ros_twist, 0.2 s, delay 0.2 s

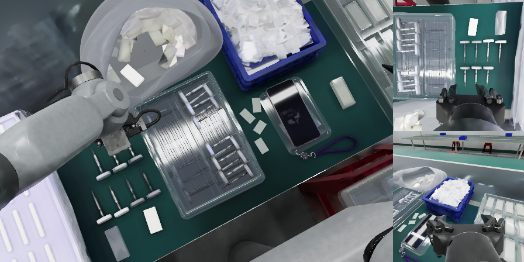R 300 -449 216, 75 34 -57, 41 -91 0, 89. L 422 161 131, 0 0 -100, 0 100 0, 50. Camera 170 102 1144, 18 -9 -98, -46 -89 0

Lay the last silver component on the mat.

finished: true
